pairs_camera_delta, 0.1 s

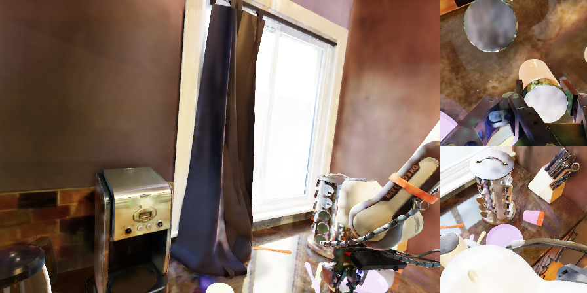R 354 431 622, -9 99 10, -98 -7 -18, 45. Camera 538, 8 -99 -10

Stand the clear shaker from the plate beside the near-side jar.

position x=-3 y=+4 z=+2 rotation rx=-0.1 ry=+1.1 rz=-0.1 grip=-41
